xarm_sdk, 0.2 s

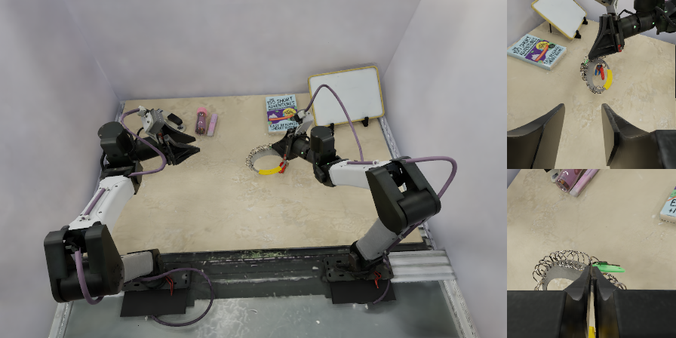R 392 -80 137, 71 65 -26, 53 -75 -40, 2. L 314 171 266, 37 -93 -4, -92 -38 9, 39. Camera -149 13 879, 52 -2 -86, -4 -100 -1
right.set_servo_cartesian([391.6, -79.9, 137.4, -122.9, -61.2, -18.2])
right.set_gripper_position(16)
left.set_servo_cartesian([314.5, 170.5, 266.1, 111.2, -84.2, 0.9])
left.set_gripper_position(386)

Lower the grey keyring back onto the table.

right.set_servo_cartesian([387.8, -80.8, 129.0, -123.8, -59.9, -18.5])
right.set_gripper_position(0)
left.set_gripper_position(390)
